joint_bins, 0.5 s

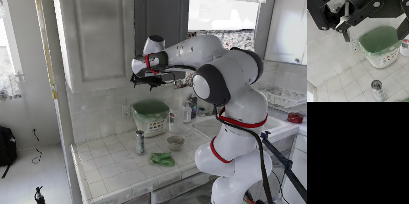R joints -41 -20 41 -120 12 139 26, 616 37 676, 55 -6 -83, -45 -86 -24, 89. Camera -382 548 995, 81 -48 -34, -51 -86 0

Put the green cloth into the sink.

121 142 133 121 122 128 138 255
